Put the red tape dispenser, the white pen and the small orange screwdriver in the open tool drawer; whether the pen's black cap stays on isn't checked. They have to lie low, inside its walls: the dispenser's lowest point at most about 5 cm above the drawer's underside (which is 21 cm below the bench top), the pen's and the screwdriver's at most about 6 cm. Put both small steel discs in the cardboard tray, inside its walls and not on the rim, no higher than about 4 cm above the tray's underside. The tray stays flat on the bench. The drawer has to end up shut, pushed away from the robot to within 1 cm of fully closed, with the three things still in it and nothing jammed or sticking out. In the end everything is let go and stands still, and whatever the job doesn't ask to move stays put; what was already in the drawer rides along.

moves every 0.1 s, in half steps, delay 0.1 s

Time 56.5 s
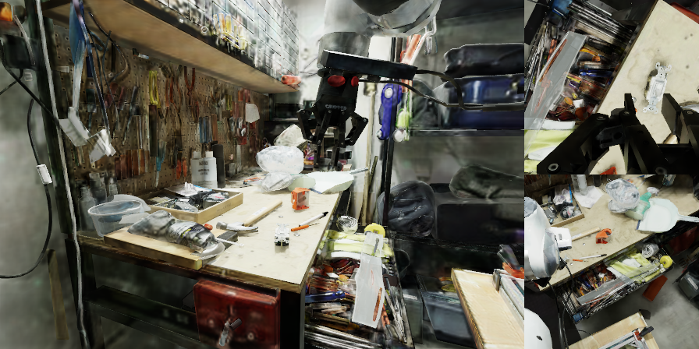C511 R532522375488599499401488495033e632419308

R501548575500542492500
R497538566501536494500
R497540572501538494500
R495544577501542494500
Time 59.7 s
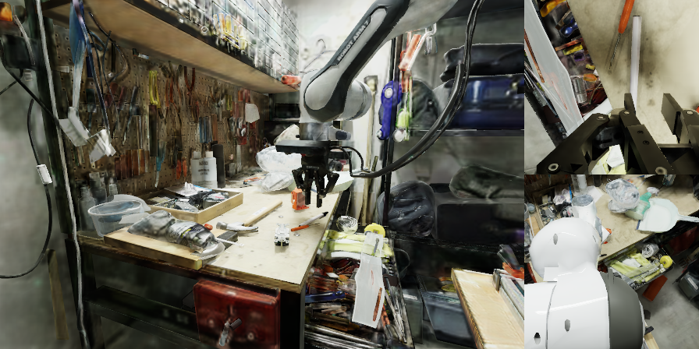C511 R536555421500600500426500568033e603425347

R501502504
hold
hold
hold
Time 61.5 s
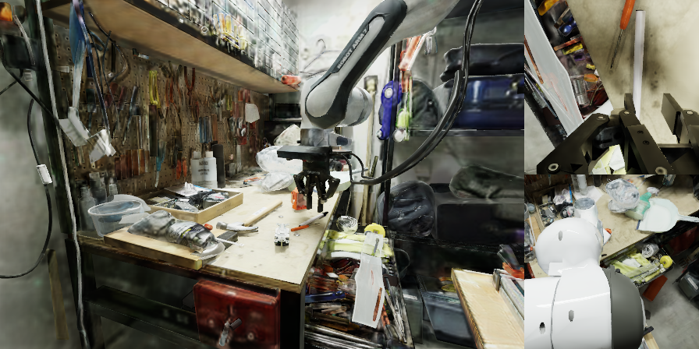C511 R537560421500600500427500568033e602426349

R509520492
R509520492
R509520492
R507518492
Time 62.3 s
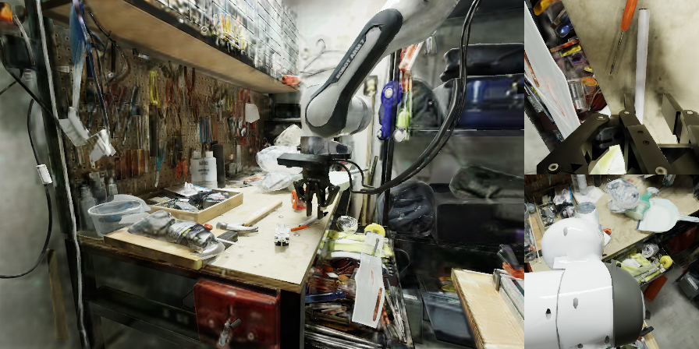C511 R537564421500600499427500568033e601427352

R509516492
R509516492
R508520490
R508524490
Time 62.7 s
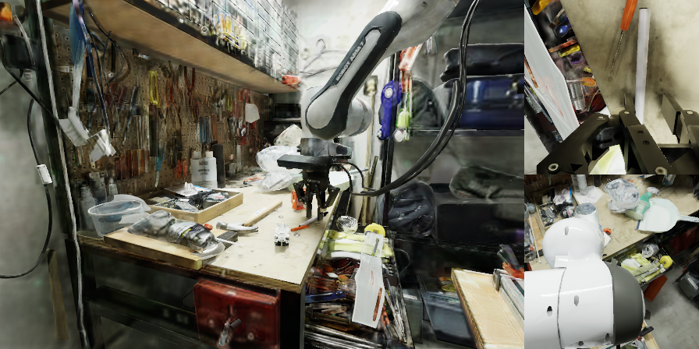C511 R537565421499600500426500568033e601427352

R508528490
R508532488
R500500500
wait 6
R499498496500500500467
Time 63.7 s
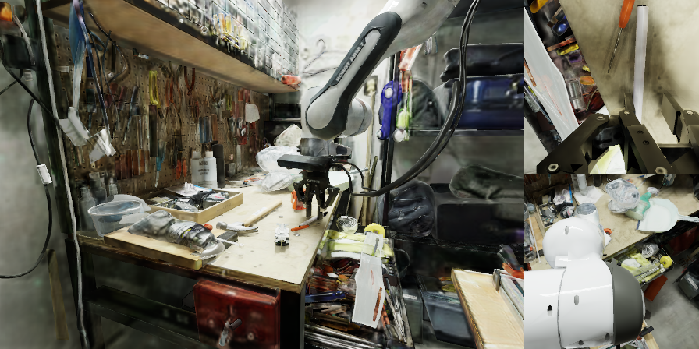C511 R537565422499600500426499568033e600428352

R499498496500500500467
R502498498500500500470
R502498498500500500479
R504498497500500500489
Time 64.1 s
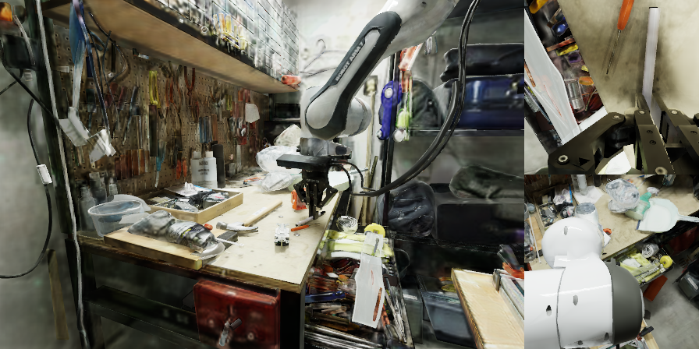C511 R537565422499600500426499568008e600428352

R504498497500500500492
R504498497500500500492
R504498497500500500492
R504498497
R502498498
R502498498
R502498498
R502498498
R502498498
R502498498
R502498498
R502498498
R502498498
R502498498
R502498498
R502498498
hold
R502464498
R500432500
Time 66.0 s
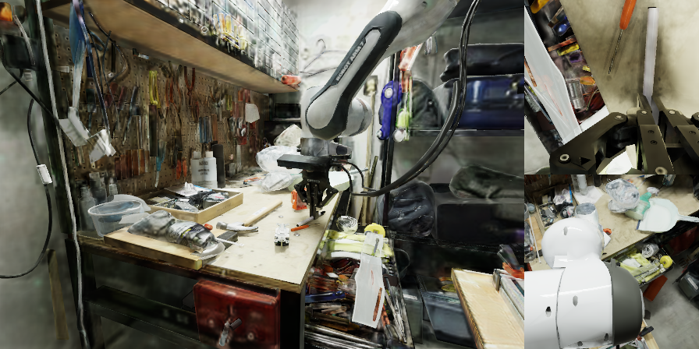C511 R537564421500600500426500568008e601427350

R498400500
R496382501
R507386496498496502492
R521398492498490502492
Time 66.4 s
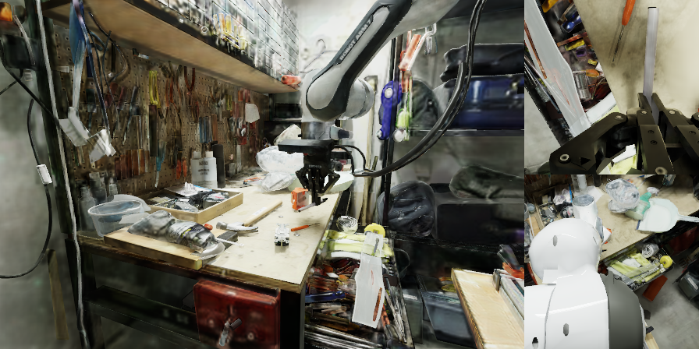C511 R539550421501600501426500568008e605423344

R546442484498484502492
R567482478498478500492
R584514470500476500492
R568520476500480500492
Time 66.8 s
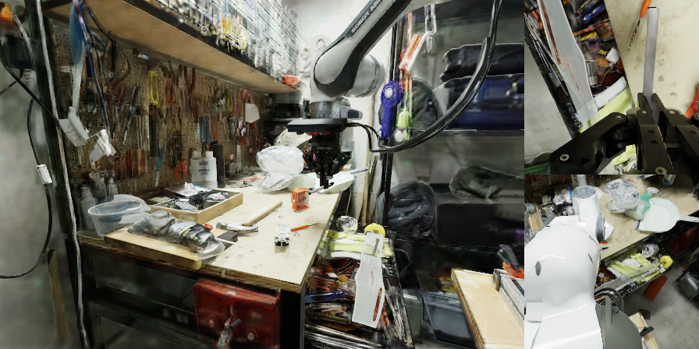C511 R547543418502600500420502561008e611420336

R563530479500482502492
R560538483503480504492
R564548483503480505492
R551538489505484505492
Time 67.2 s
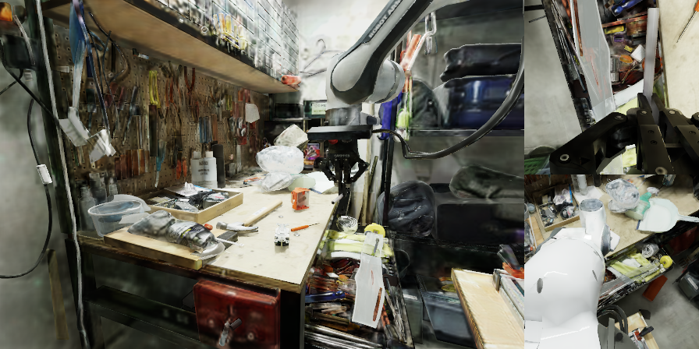C511 R557549413503600498415504553008e614419333

R545546493505488505492
R540554496505488505492
R542568495505488505492
R533556501505490505492
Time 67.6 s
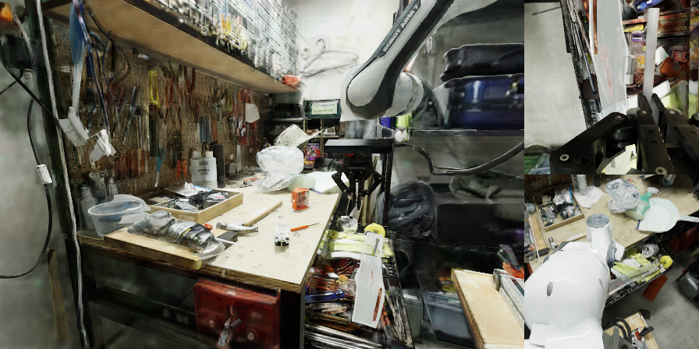C511 R565557409502600499412503548008e615419333

R533564503505492503492
R532572506505490503492
R536584507504490501492
R531572510502490502492
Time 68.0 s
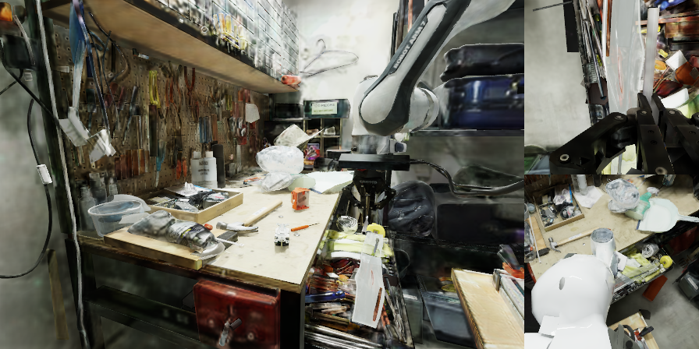C511 R570566406502600499410502544008e614419336

R533574510502490502492
R533578512504490501492
R539586508504488501492
R531572510504490501492
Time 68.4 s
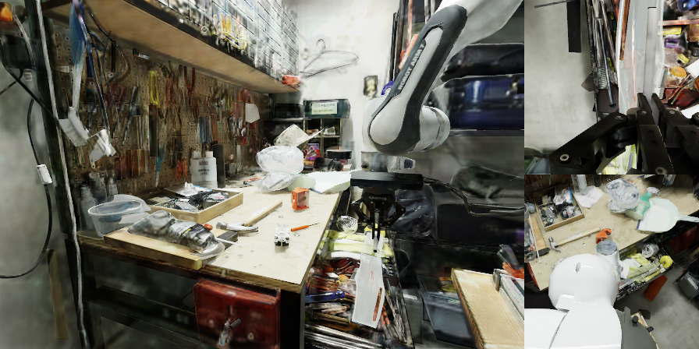C511 R576576404501600499409502541008e611421342

R531578510504490501492
R529582512504488501492
R531588512504488501492
R525576511504490499492
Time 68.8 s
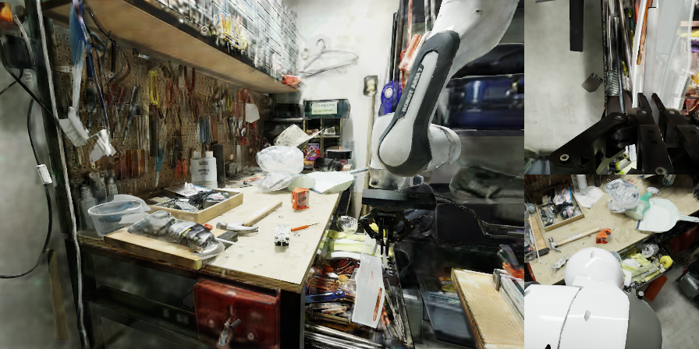C511 R581586403501600499407502538008e608425350

R519572514502492500492
R510564516502494502492
R504560518504494501492
R499546523504496501492
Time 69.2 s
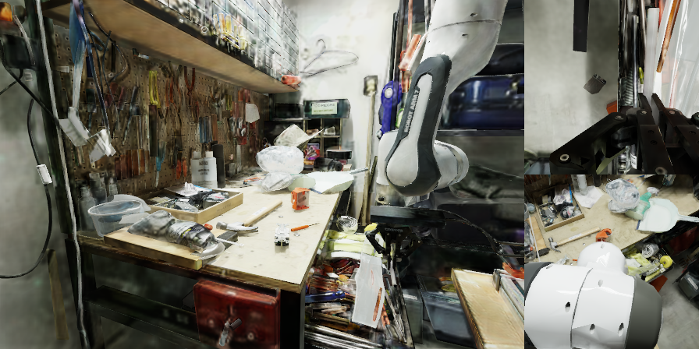C511 R585594401502600499407502537008e605429357

R497542525504496501492
R493540526504494501492
R491538526504494501492
R491538524502494502492
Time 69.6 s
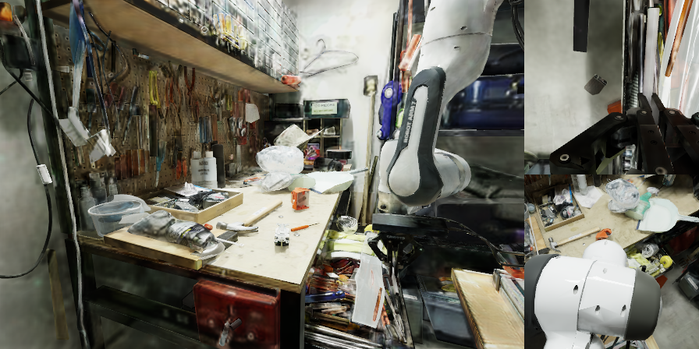C511 R586598401502600499407502537008e603432362

R491536524502496502492
R491536524503496504492
R491536524505496503492
R492532522505496503492
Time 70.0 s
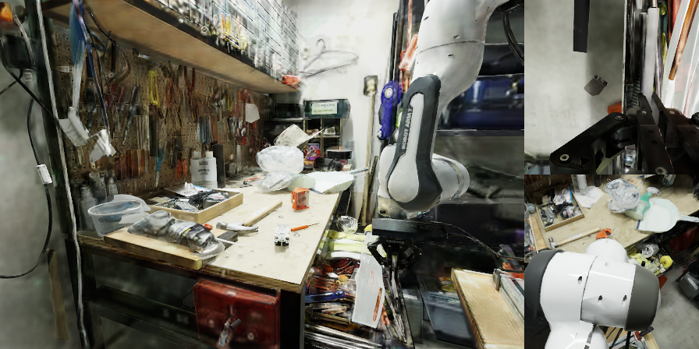C511 R586601401502600499407503536008e601434364

R492526522
R490520522
R491516524
R491514524
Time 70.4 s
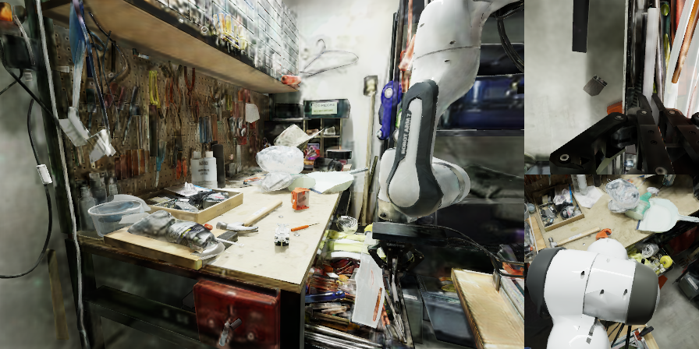C511 R586603401502600499407502536008e600436366

R490514522
R493514518
R497512513
R500508508
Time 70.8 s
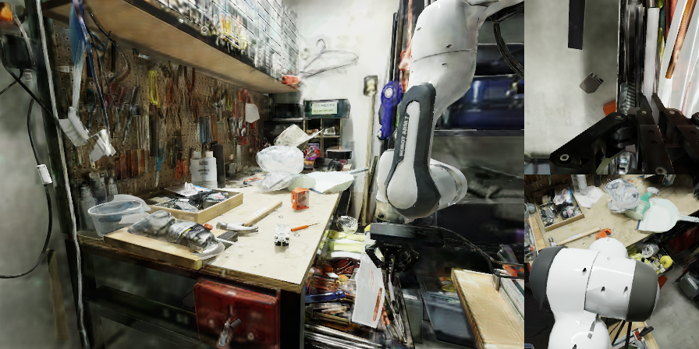C511 R584604403501600501406501535008e600437367

R501502504
hold
R500496498
R497496496
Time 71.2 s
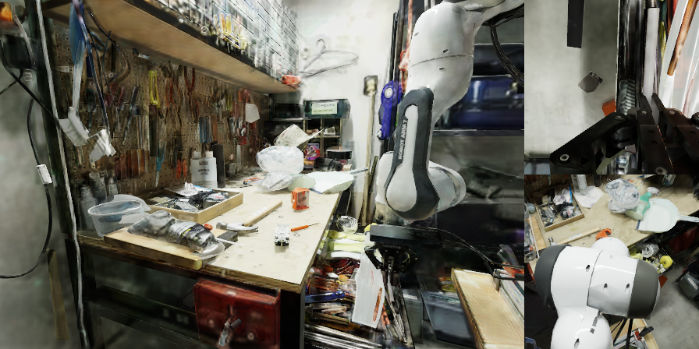C511 R584605404501600501406501535008e600438369

R497496496
R497496496
R499496496
R499496496
R499496496
R500496498
R502496498
R502496498
R502496498
R502496498
R502496498
R502496498
R502496498
hold
R500498498498500500514
R500500498498500500509
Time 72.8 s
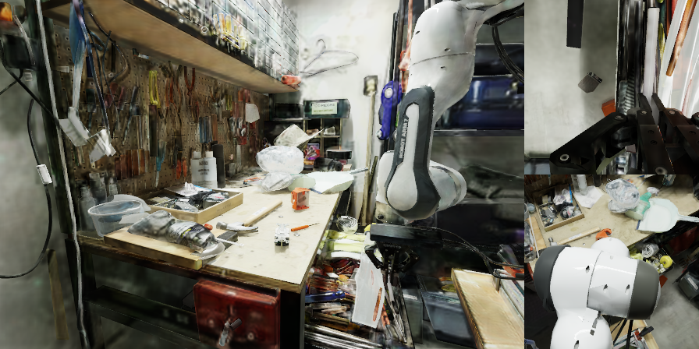C511 R585604404501600501406501535008e600437368

R500500500498500498509
hold
hold
hold
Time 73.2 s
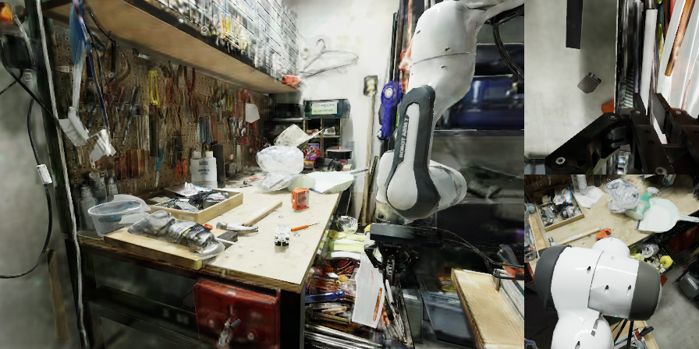C511 R584604404501600501406500535017e600437368

hold
hold
hold
R499502504
